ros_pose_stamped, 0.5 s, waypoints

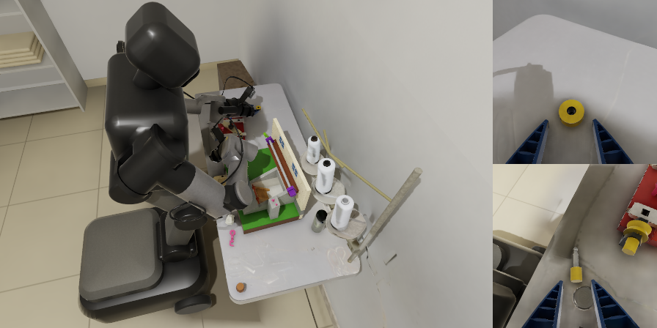R 180 161 33, -26 58 -77, 92 40 -1, 28. L 420 431 21, 75 43 -50, 50 -87 0, 43. Camera 115 -677 1085, 14 58 -80, 97 -23 0
right_pose: {position: {x: 0.1803, y: 0.1613, z: 0.0326}, orientation: {x: -0.518, y: -0.786, z: -0.181, w: 0.285}}
right_gripper: {position: 0.0284}
left_pose: {position: {x: 0.4204, y: 0.4309, z: 0.0212}, orientation: {x: -0.837, y: -0.224, z: -0.482, w: 0.127}}
left_gripper: {position: 0.0428}

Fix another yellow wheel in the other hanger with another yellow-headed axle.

right_pose: {position: {x: 0.1744, y: 0.1726, z: 0.0168}, orientation: {x: -0.518, y: -0.786, z: -0.181, w: 0.286}}
right_gripper: {position: 0.0294}
left_pose: {position: {x: 0.4367, y: 0.4401, z: 0.0108}, orientation: {x: -0.837, y: -0.224, z: -0.483, w: 0.126}}
left_gripper: {position: 0.0430}
